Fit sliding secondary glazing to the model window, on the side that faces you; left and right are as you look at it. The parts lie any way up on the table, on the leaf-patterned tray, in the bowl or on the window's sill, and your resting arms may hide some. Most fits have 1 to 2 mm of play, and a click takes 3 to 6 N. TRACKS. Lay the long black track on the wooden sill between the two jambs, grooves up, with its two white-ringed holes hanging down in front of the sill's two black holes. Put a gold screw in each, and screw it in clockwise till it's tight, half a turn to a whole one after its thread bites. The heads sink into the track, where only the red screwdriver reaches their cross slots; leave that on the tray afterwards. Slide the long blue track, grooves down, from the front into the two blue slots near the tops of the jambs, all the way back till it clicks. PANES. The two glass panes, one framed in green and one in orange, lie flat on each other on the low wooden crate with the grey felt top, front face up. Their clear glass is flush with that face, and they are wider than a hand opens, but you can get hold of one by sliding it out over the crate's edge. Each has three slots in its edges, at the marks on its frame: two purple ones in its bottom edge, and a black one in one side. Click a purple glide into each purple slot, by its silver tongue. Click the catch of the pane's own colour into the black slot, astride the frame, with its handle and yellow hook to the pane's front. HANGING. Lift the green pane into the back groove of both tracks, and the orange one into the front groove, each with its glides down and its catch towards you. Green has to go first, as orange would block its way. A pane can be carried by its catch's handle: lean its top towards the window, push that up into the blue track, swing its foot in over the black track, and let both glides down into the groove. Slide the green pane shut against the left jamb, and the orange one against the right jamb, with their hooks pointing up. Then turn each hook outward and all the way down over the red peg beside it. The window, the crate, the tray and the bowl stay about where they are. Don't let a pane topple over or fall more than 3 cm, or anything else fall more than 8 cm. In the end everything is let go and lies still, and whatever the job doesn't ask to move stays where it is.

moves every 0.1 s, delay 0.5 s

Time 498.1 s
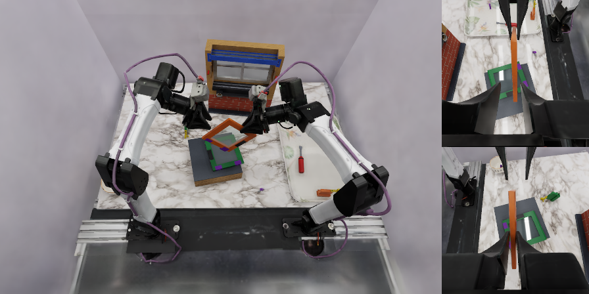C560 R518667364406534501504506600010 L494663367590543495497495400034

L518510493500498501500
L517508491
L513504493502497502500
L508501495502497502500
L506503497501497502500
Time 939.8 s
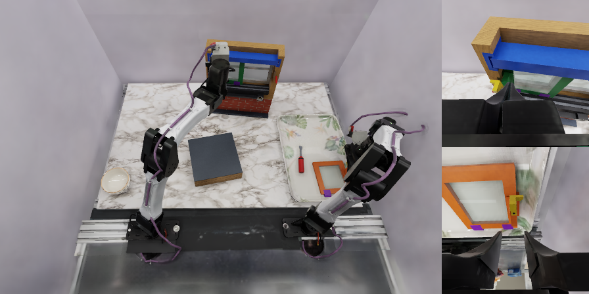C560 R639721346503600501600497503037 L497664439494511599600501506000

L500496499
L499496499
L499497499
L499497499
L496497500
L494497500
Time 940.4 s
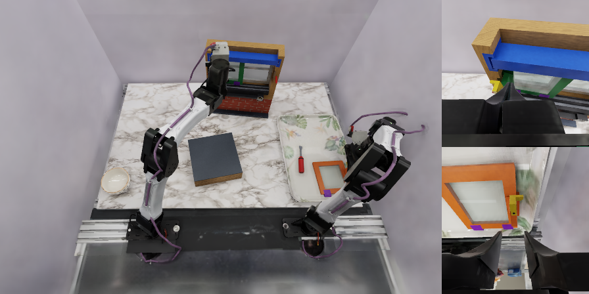C560 R639721346503600501600497503037 L498663439494510599600500506000

L494497500
L491495500
L488492500
L487490501
L486490501
L486490502
L488493501
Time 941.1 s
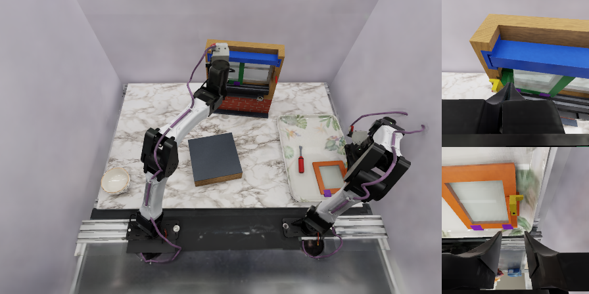C560 R639721346503600501600497503037 L498665439494511599600501506000

L488493501
L487493501
L488493501
L489492501
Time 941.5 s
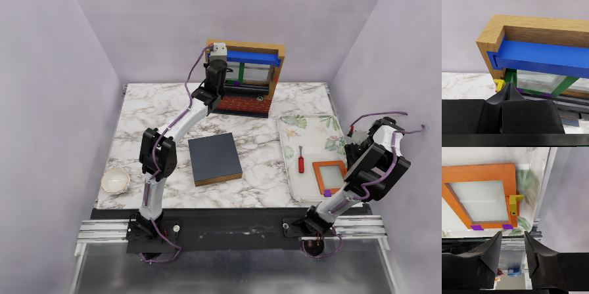C560 R639721346503600501600497503037 L495664439494511599600501506000

L490493501
L490493502
L490493502
L490493501
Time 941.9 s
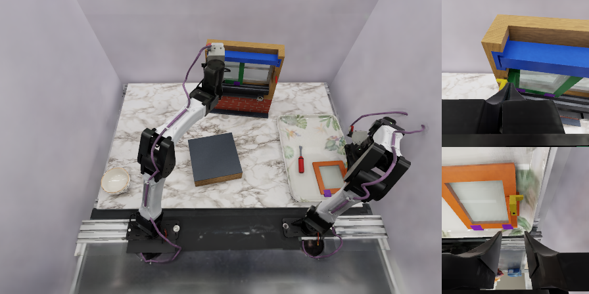C560 R639721346503600501600497503037 L494665439495511599600500505000

L490493501
L492494501
L496497500
hold
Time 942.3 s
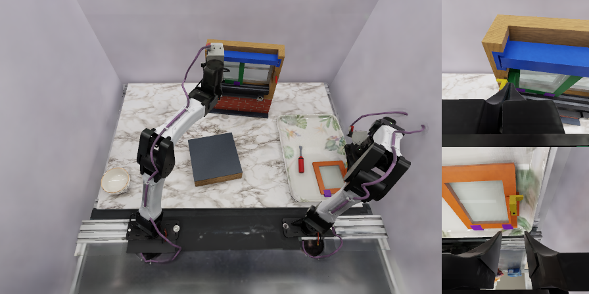C560 R639721346503600501600497503037 L494664439496511599600500504000

L503503499
L503503499
L503503499
L503503500
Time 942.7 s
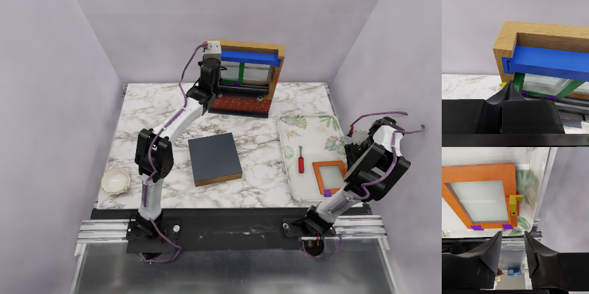C560 R639721346503600501600497503037 L491662439494510599600500506000

L503503500
L502503500
L502503500
L501503500
L501503500
L500503500
L500503501
L500503501
L501503501
L501503500
L500502501
L500502501
L500502501
L501502500
L499505501
L497507501
L496509502
L496510501
L497507501
L496505502
L496502501
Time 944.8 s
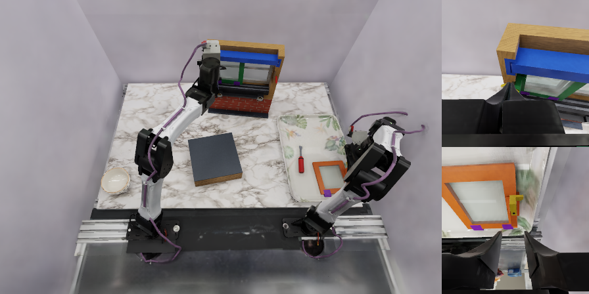C560 R639721346503600501600497503037 L490662440494510599600500506000

L496503501
L496504501
L496506501
L496506501
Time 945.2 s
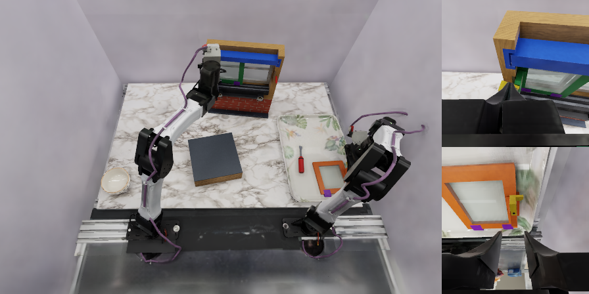C560 R639721346503600501600497503037 L490666439493511599600501506000

L496506501
L496506501
L496506502
L496506501
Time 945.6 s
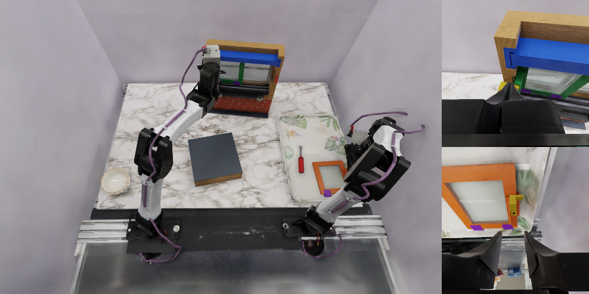C560 R639721346503600501600497503037 L490666439493509599600499507000

L495505501
L496505501
L497505501
L497504501
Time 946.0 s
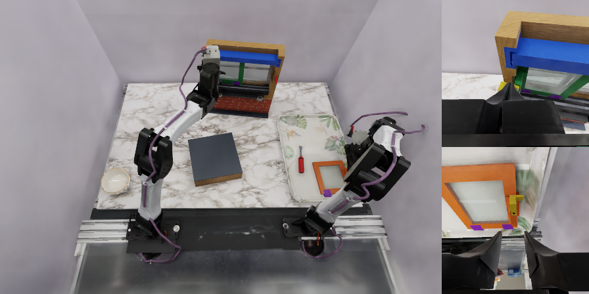C560 R639721346503600501600497503037 L490666439494508599600499507000

L497504501
L497506500
L497507500
L496508500
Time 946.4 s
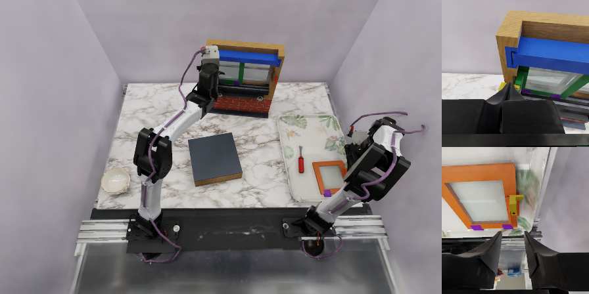C560 R639721346503600501600497503037 L490667439494508599600499506000

L496509499
L496510499498498501500
L496511499497498502500
L497510499497498502500
L497509499497498502500
L498510499497498502500
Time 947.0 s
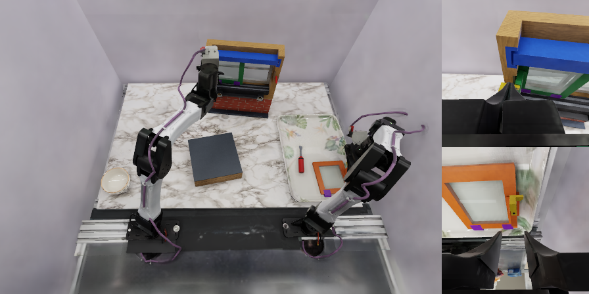C560 R639721346503600501600497503037 L490667439495508600600498505000

L497510499497498502500
L497510499497498502500
L498509499497498502500
L498509499498499502500
L498509499498499502500
L498509499498499501500
L500502501
L500502501
R501510501500499500500 L501498500
R501521503500498500500 L502494499
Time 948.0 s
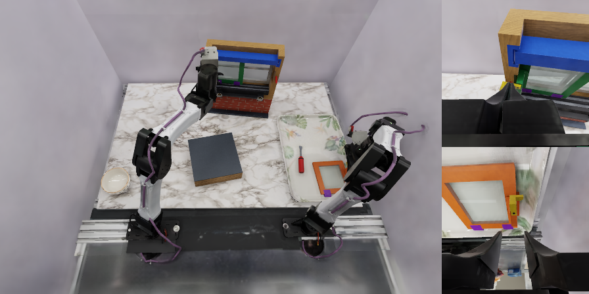C560 R639721346503600501600497503037 L489668439495509599600499505000

R502530504 L502490498
R503535505499497500500 L502486498
R505532506 L502483498
R505528506 L502479498
R504519505 L502479498
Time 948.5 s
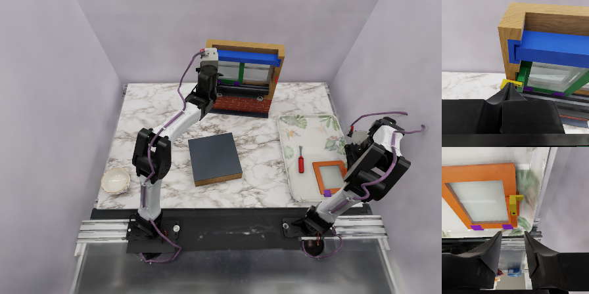C560 R639721346503600501600497503037 L489669439495509599600499505000

R504513504 L503479499503500498500
R503510503 L502478485504500498500
R502509501 L502476472505499497500
R501509501 L502476465505499497500
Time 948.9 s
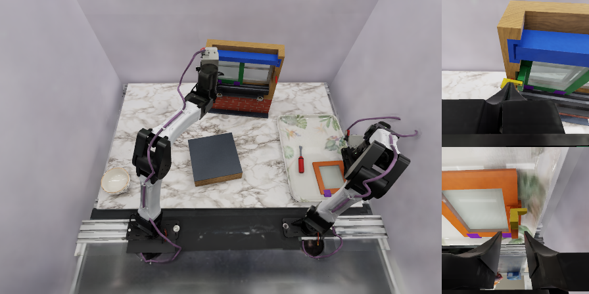C560 R638728346502600500600498504037 L489669438494512599600501505000

R500509500 L503470464507500496540
R500508500 L507459470511501493540
R500506499 L512458473512502492540
R500502500 L514458478512502491522
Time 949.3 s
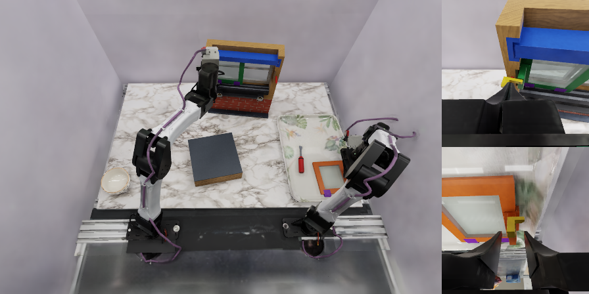C560 R639730347503600502600497504037 L488670437494515599600503505000

L514459483513503491518
L513460486513502490510
L513460487513502490500
L513458488513503490500
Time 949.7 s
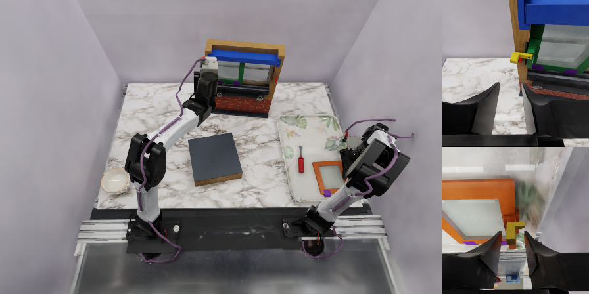C560 R639732347502600501600498505037 L485675428490521597599509508040

L514457488513503490500
L513457489513503489500
L513456492513503489500
L514457494513503489500
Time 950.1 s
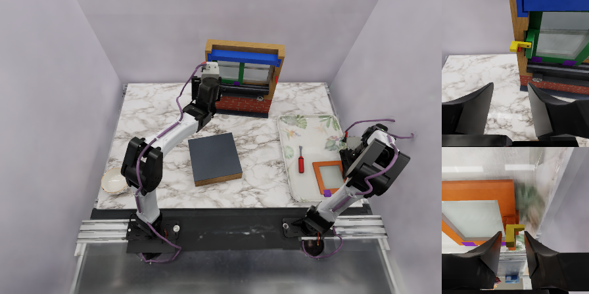C560 R640732347502600500600498505037 L485676423490521597599510509060

L513458496513503489500
L513459496513503489500
L513459496513503490500
L513458497513503489500
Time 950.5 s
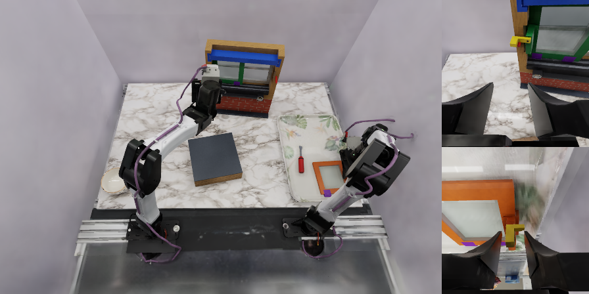C560 R640732347502600500600498505037 L486676420489521597599510509060

L512459497512503490500
L509468499510502492500
L505481502506501494500
L504493504503501497500
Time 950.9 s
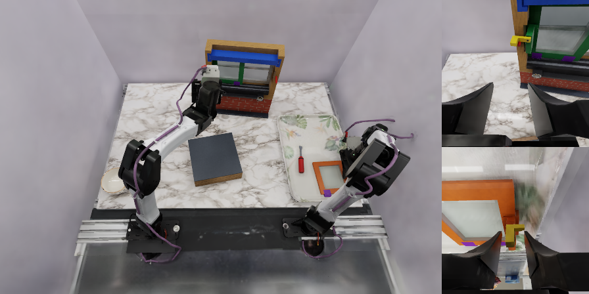C560 R640732347502600500600498505037 L486676420490520597599510509060

L503499503
L502501503
L502502503
L502502502
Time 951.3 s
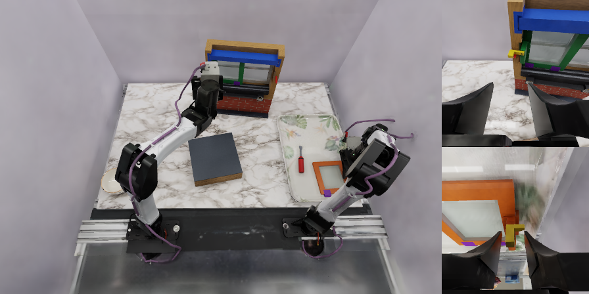C560 R640732347502600500600498505037 L488666418493512599600502507060

L502503502
L502505501
L501506501
L501507501
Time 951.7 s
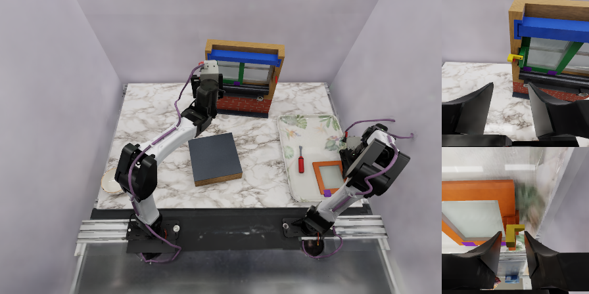C560 R640732347502600500600498505037 L489665418493510599600500507060

L501506501
L501505501
L500503500
hold
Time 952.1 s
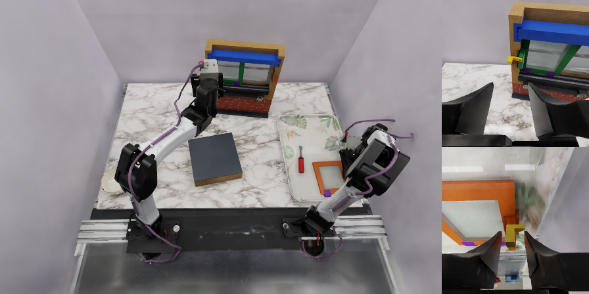C560 R640732347502600500600498505037 L489664418493509599600499507060

hold
R501500500501500500464
R501500500501500500464
R500500500501500500477
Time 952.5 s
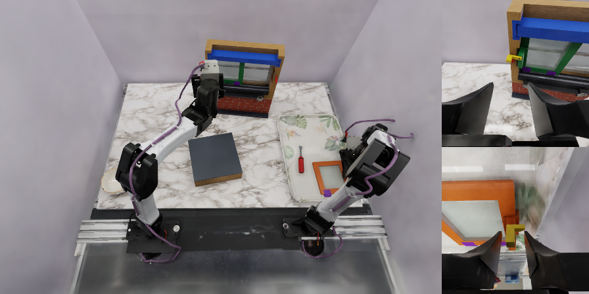C560 R640732347502600500600498505037 L489665419493510599600500507060

R501500500500500500490
R501500500500500500490
R501500500500500500490
hold
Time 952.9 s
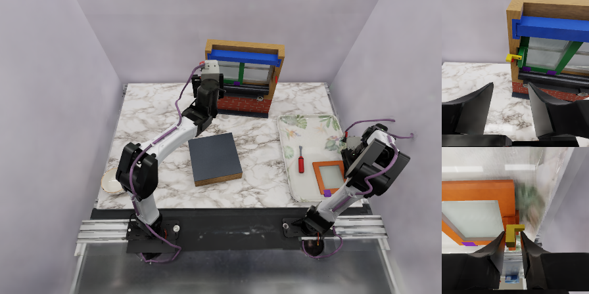C560 R639732347502600500600498505018 L489665419493510599600500507060

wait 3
R500491500 L491504493501507500500
R500482500 L482509486502515500500
R498468501 L476514477504523500500
R497455503 L470508475506526499500
R494445505 L477499477509527498500
R490440505 L487497478509528498500
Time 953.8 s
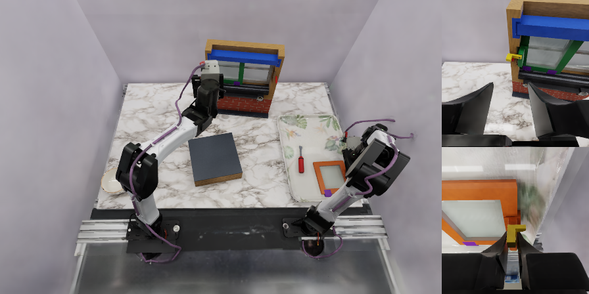C560 R639732347502600500600498505012 L489666419494510599600500506060

R487446503 L495499481508525499500
R479452504503502501490 L496504480507525500500
R472456506505503501490 L494505479507524500500
R469459509507503501490 L491506478507523501500
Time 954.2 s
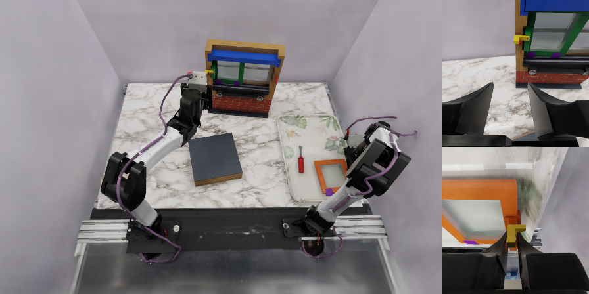C560 R640727347502600500600498505012 L480673413510513599599500490060

R464463517512503501490 L495501483506517501500
R461469523516504501490 L502497488506512501500
R458475526518505501490 L507496491505508501500
R466482521515504502490 L504498493504505501500
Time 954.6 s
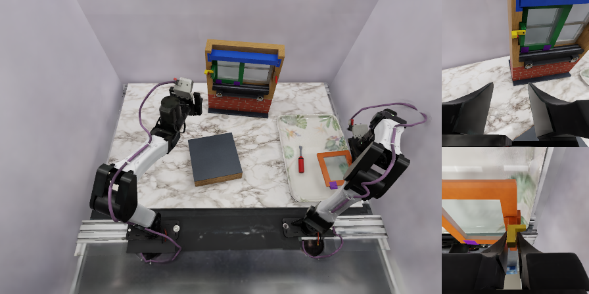C560 R638714350503600502600497507012 L475674408531508595595498469060

R466486522516505502490 L501500495503502501500
R467488526517505502490 L499500495503501501500
R462487532520505502490 L498500496
R469486529518504502490 L498499498
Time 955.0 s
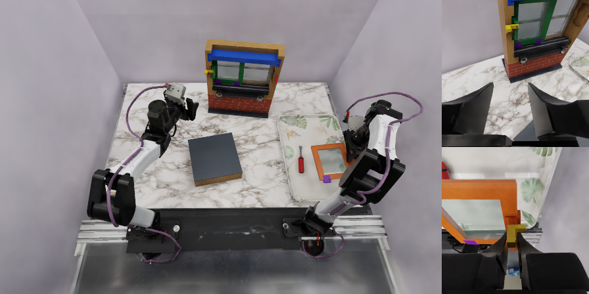C560 R628705355504599510600495507012 L473675404544506589590498456060

R469484531520505502490 L499498500
R469483532521506501490
R463483536523506501490 L499502501
R471483532520505501490 L499503501
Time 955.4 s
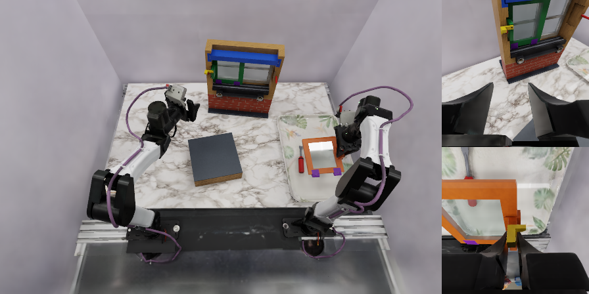C560 R618702359503598520600495506012 L474675403547505588588499453060

R473480534521506501490 L499503501
R474480536522507501490 L499502501
R467479538524507500490 L499502501
R472479534521505501490 L499502501
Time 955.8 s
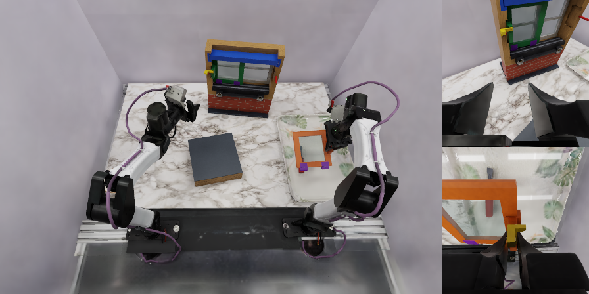C560 R607701365503595532600496504012 L474674403548503588588500452060

R473476536523506501490 L499502500
R474474538524508501490 L499502500
R469473541527508501490 L499502500
R473474536524506502490 L499502500
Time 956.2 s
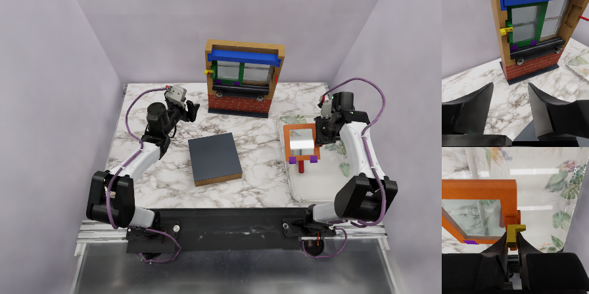C560 R598699370503590543600495503012 L474674403548503588588501452060

R473471538525507503490 L500502500
R474468540526508503490 L500502500
R468467544529508502490 L500502500
R471470538525506503490 L500502500
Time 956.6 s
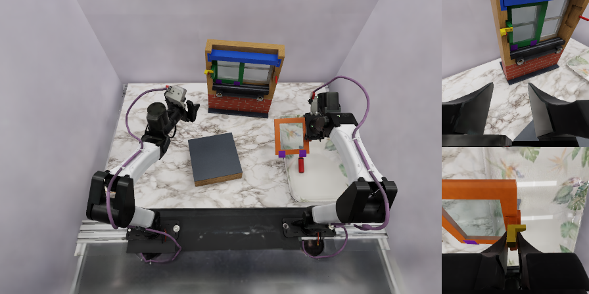C560 R588698376504585553600494502012 L474674403548503588588501452060

R471470539525507504490
R472470542526508504490
R466470545527508504490
R470474540524506504490 L500502500
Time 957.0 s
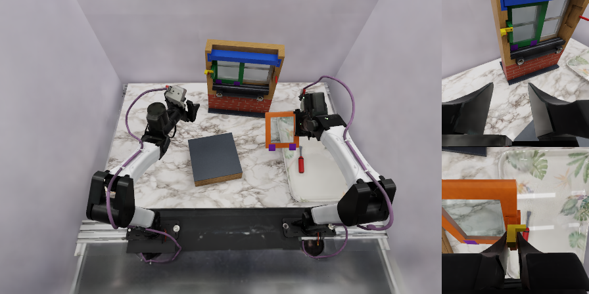C560 R579695382505577563600493500012 L474674403547503588588501453060

R470472540524507505490
R471469541526508505490
R464466543528508506490
R468467537525506506490
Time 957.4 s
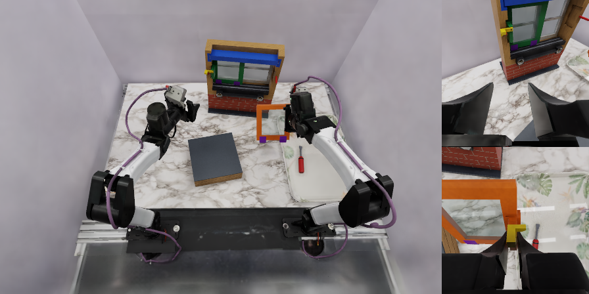C560 R570692388506567574600492498012 L474674403547503588588501453060

R468463539526506507490
R470458541528507508490
R466456544530507508490
R468455539528506508490
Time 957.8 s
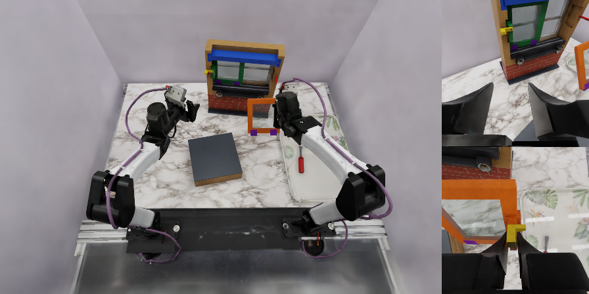C560 R561691395508558581600491497012 L474674403547503588588500453060

R477453540526506509490
R488451540524506509490
R494452540522506509490
R495456533520505508490
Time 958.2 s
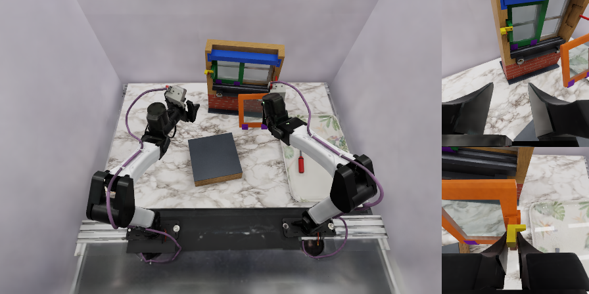C560 R552692402509548587599490495012 L474675403547503588588500453060

R498460529517505508490
R500462527516504508490
R501462527516504508490
R500463526516504508490
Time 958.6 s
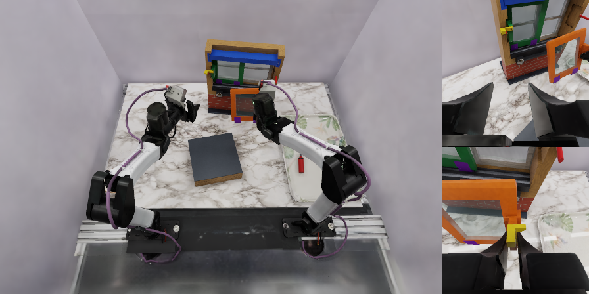C560 R544691409509538592599491494012 L474675403547503588588500453060

R498464526515503508490
R497464525515502508490
R497463524515502508490
R497463521514502508490
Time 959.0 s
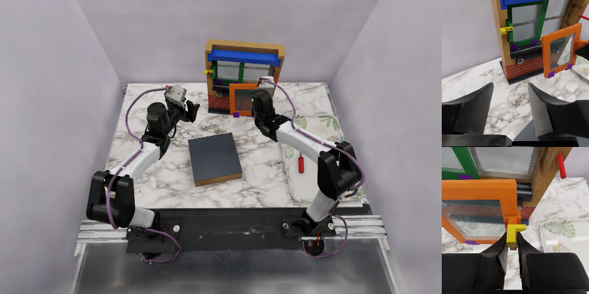C560 R544690413510535593599492492012 L474675403547503588588500453060

R496463518514502508490
R495463516514501508490
R495465515513501508490
R495465515513501508490
